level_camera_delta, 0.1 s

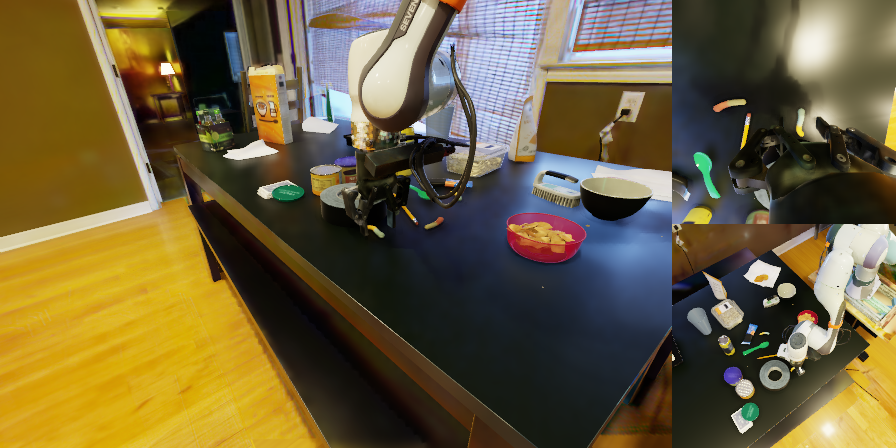R 66 314 591, 2 100 -1, -91 1 -40, 60. Camera 330, -3 45 89, 100 7 0

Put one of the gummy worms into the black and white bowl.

R497502503501500502494
